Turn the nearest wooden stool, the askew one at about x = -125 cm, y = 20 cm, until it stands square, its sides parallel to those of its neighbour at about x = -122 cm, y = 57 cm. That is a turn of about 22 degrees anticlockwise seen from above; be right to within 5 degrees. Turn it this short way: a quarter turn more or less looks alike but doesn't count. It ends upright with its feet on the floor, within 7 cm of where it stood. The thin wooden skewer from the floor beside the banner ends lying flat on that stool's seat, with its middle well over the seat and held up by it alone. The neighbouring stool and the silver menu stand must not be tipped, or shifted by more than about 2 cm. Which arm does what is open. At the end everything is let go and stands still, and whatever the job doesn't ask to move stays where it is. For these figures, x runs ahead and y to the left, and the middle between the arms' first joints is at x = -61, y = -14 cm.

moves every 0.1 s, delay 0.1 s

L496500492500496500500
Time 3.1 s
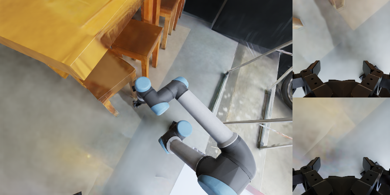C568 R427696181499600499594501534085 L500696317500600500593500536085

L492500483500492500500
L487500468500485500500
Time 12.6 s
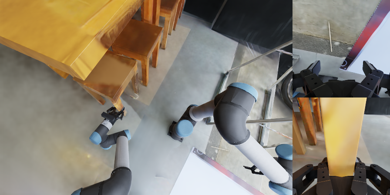C568 R454723322539535585591499458041 L667724230459591509477500403085

R505495501501496501490
R503497501502497501490
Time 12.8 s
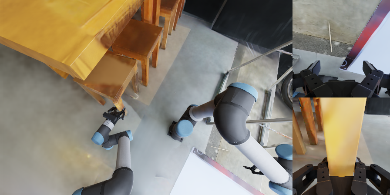C568 R455724322537535586592499461041 L667724230459591509477500403085

R501497501
R499496500
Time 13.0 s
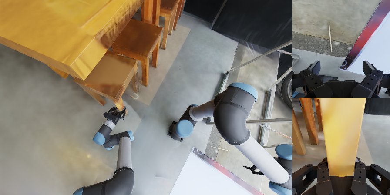C568 R455723322536535587592499462041 L667724230459591509477500403085

R499497500
R499497500
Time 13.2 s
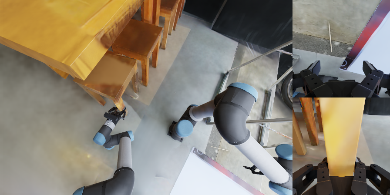C568 R455723322536535587592500462041 L667724230459591509477500403085

R499497500
R499497500
R499497500
R499497500
R499497500501500500540 L500507503500500500460
R499497500500500500540 L499514506500500500460
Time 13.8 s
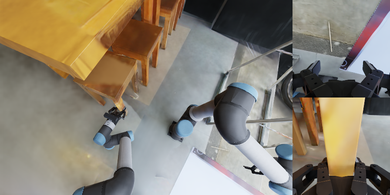C568 R455723322536535587592500462041 L666725230459591509477500403085

R499497500500500500540 L499526511500500500460
R500499500500500500537 L499532513500501500460
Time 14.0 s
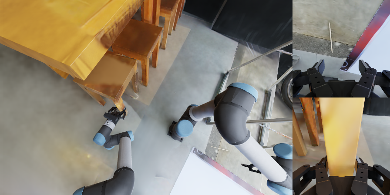C568 R455722322536534587593500462060 L666729231459591509477500403054

R497501492500500500525 L499538515500501500465
R493501484499500500512 L498538515500501500474
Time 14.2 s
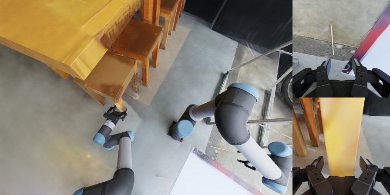C568 R455722322535534587593501462084 L666736234459591510477500403034

R487499469 L498539515500500500485
R483498460 L499539515
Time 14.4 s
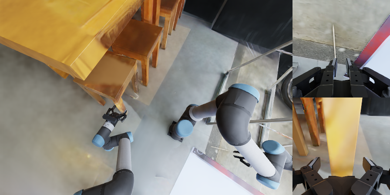C568 R453721317535534587593501462085 L665743237459591510477500403019

R478496447 L499537514
R474496442 L499534513
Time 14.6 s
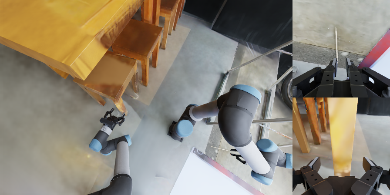C568 R449720309535534587593501462085 L665750240459591510477500403019

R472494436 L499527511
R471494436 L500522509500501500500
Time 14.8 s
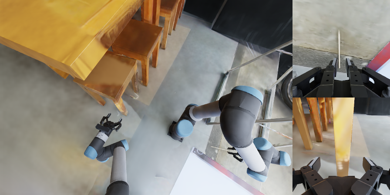C568 R444718297535534587593501462085 L665755242459591510477500403019

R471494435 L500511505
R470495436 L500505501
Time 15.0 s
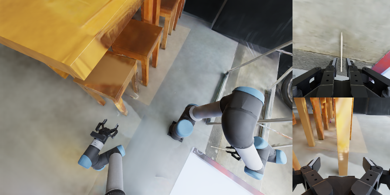C568 R438717286535534587593501462085 L665758243459590510476500403019

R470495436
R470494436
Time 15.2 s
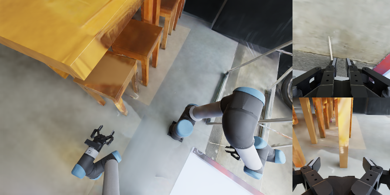C568 R432715274535534587593501462085 L665758243459590510476500403019

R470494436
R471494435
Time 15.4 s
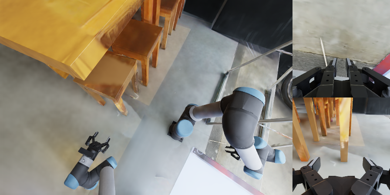C568 R427713263535534587593501462085 L665758243459590510476500403019

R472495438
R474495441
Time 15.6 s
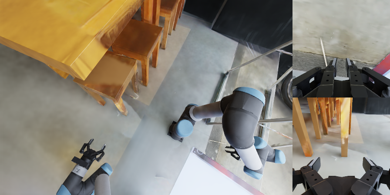C568 R421712251535534587593501462085 L665758243459590510476500403019

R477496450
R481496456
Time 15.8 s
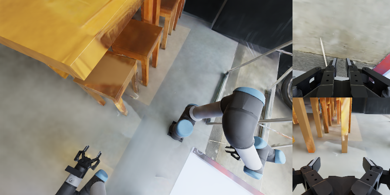C568 R417711242535535587593501462085 L665758243459590510476500403019

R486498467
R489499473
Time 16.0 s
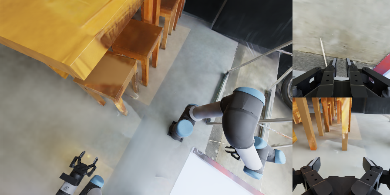C568 R413710235535535587593501462085 L665758243459590510476500403019

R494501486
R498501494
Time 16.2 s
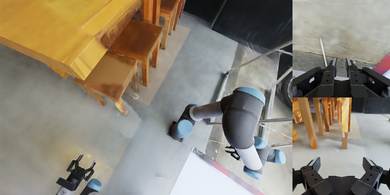C568 R412710231535535587593501462085 L665758243459590510476500403019

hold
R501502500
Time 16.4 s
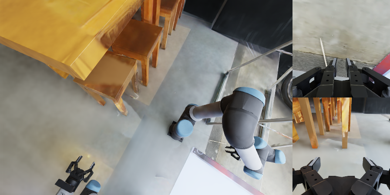C568 R412709231535535587593501462085 L665758243459591510476500403019

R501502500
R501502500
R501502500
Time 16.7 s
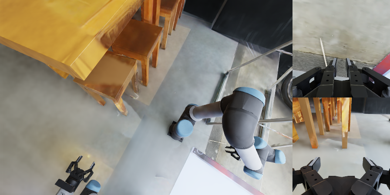C568 R412710231535535587593501462085 L665758243459591510476500403019

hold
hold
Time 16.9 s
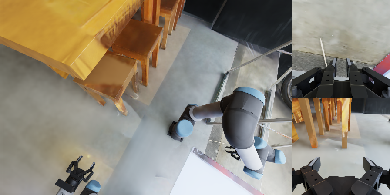C568 R412710231535535587593500462085 L665758243459591510476500403019

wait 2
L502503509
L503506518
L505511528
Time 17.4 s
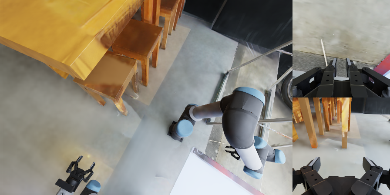C568 R412710231535535587593500462085 L665759245459591510476500403019

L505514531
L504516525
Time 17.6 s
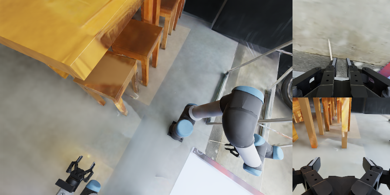C568 R412710231535535587593500462085 L666761251459591510476500403019

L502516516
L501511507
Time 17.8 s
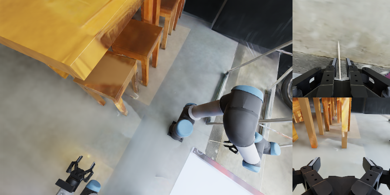C568 R412710231535535587593500462085 L667763254459591510476500403019

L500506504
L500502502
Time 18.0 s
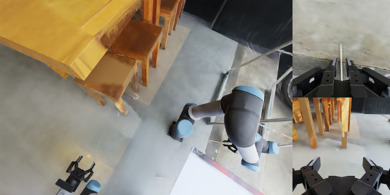C568 R412710231535535587593500462085 L667764255459591510476500403019

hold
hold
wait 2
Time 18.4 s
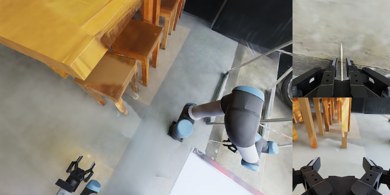C568 R412710231535535587593500462085 L667765255459591510476500403019

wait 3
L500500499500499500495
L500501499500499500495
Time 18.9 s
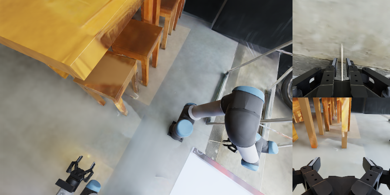C568 R412710231535535587593500462085 L667765255459591510476500403019

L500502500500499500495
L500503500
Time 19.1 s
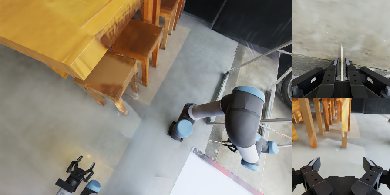C568 R412710231535535587593500462085 L667765255459591510477500403014

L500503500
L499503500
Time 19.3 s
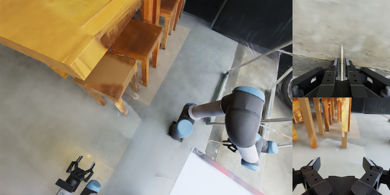C568 R412710231535535587593500462085 L667766255459591510477500403014

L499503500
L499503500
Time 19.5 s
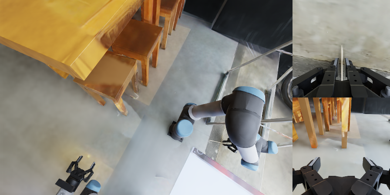C568 R412710231535535587593500462085 L667766255459591510477500403014

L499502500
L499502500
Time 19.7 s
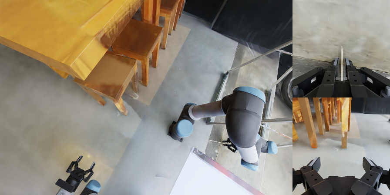C568 R412710231535535587593500462085 L667766255459591510477500403014

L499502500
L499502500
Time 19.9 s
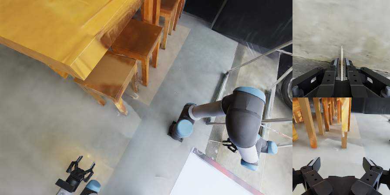C568 R412710231535535587593500462085 L667767255459591510477500403014

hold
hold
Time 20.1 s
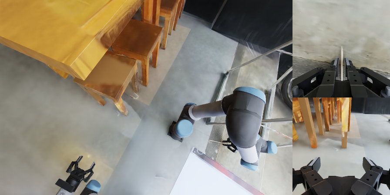C568 R412710231535535587593500462085 L667767255459590510477500403014

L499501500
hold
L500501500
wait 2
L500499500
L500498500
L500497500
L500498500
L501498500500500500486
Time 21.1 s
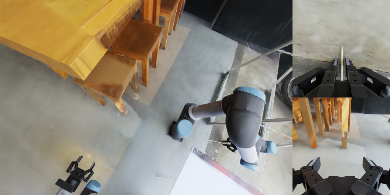C568 R412710231535535587593500462085 L667767255458590510477500403014

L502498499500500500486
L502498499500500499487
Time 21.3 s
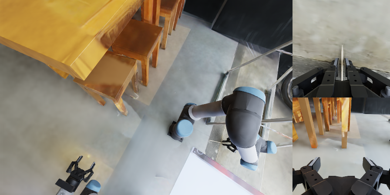C568 R412710231535535587593500462085 L667767255458590510477500403003

L501498499
hold
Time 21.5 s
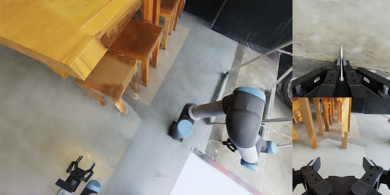C568 R412710231535535587593500462085 L667767255459591510477500403004

hold
hold
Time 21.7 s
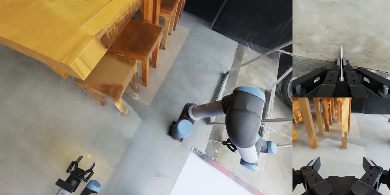C568 R412710231535535587593500462085 L667766255459591510477501403004

L500493499
L499487497
L495479489
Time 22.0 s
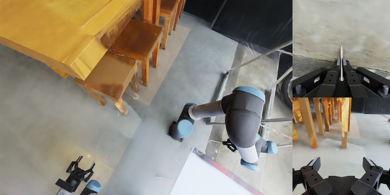C568 R412710231535535587593500462085 L667764255459591510477501403004

L491477482
L489476477
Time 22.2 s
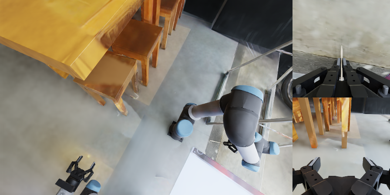C568 R412710231535535587593500462085 L665761252459591510477501403004

L489478477
L493486485
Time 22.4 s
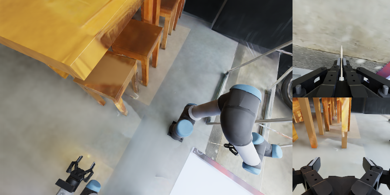C568 R412710231535535587593500462085 L663757248459591510477501403004

L497493493
hold
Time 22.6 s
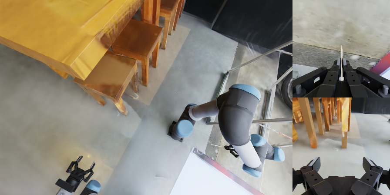C568 R412710231535535587593500462085 L662755246459591510477501403004

hold
L497493494
L494487488
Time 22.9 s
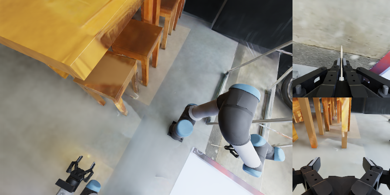C568 R412710231535535587593500462085 L662755246459591510477501403004

L490478477
L488474469500501498497
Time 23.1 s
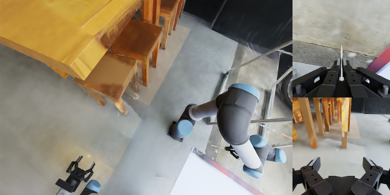C568 R412710231535535587593500462085 L660752243459591510477501403004

L484468457501502496497
L482466449502502494497
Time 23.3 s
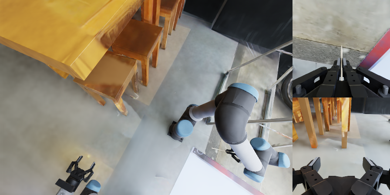C568 R412710231535535587593500462085 L658746236461591511476501403004

L477464442503502492497
L473464441502503491497
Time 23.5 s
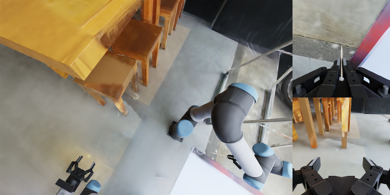C568 R412710231535535587593500462085 L654740226465593513475504403004

L467464442502503491497
L464465444501503492497
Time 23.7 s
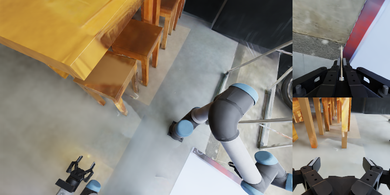C568 R412710231535535587593500462085 L648733215471594515473507404004

L459466447500502492497
L456466449499502492497
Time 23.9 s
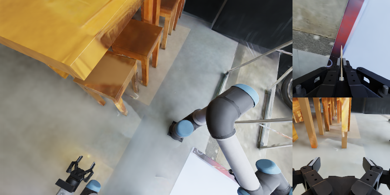C568 R412710231535535587593500462085 L641727205475596516472509404004

L451465454498502492497
L449466456498502493497
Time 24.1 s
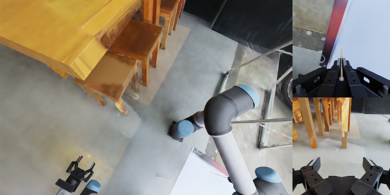C568 R412710231535535587593500462085 L632721196480597515472509405004

L445466461497502493497
L443467463497502494497
